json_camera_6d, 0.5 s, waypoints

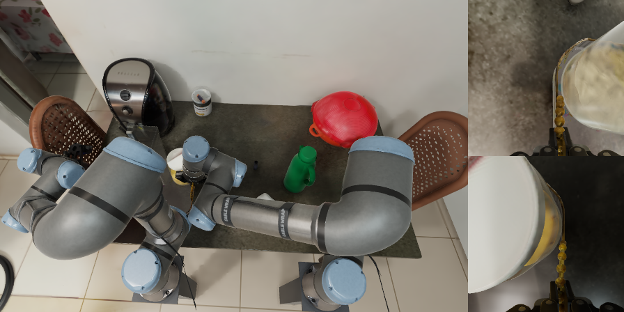R -160 105 989, -17 41 89, 98 12 13, 9. L -516 92 1038, 30 26 92, 95 -13 -27, 9. Camera 1035, 0 -52 -85
{"right": {"position": [-0.160, 0.105, 0.989], "rotation": [0.050, -0.903, 0.426, 0.984, 0.117, 0.133], "gripper": 0.009}, "left": {"position": [-0.516, 0.092, 1.038], "rotation": [-0.046, -0.957, 0.286, 0.953, -0.127, -0.273], "gripper": 0.009}}

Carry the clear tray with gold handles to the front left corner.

{"right": {"position": [-0.202, 0.137, 1.000], "rotation": [0.052, -0.904, 0.425, 0.984, 0.118, 0.131], "gripper": 0.000}, "left": {"position": [-0.558, 0.124, 1.049], "rotation": [-0.039, -0.954, 0.296, 0.951, -0.127, -0.283], "gripper": 0.000}}
